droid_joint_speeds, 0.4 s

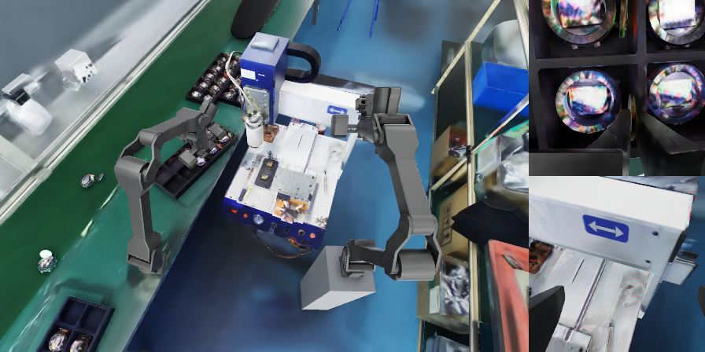R joints 1 71 74 -44 1 1, 354 -309 283, 76 0 -65, -1 -100 0, 86. L joints -19 118 88 -50 -7 -69, 408 194 44, 19 7 -98, 77 -63 10, 1. Camera -184 -42 875, 51 1 -86, 2 -100 0

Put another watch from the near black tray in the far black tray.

[0.00, 0.00, 0.00, 0.00, 0.00, 0.00, 0.00, 0.00, -0.04, 0.12, -0.16, 0.00, 0.00, 1.00]
